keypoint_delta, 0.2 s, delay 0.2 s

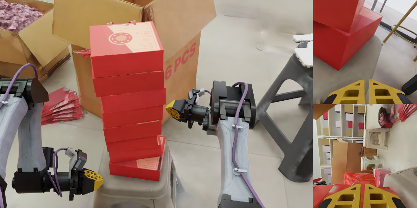R 52 716 759, -93 9 36, 11 99 4, 0. L -169 788 509, 96 20 17, 24 -37 -90, 0. Camera 618, 0 68 74, 100 -1 0

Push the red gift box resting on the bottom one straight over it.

R451512498489497463488498460 L518502520500503489503490493
